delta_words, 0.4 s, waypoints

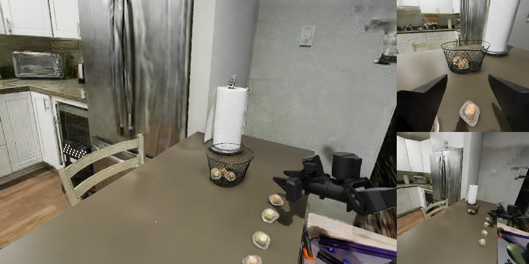R 291 386 671, -67 20 71, 73 2 68, 63. Camera 496, 2 35 94, 100 -6 0

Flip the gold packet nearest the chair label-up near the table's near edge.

done
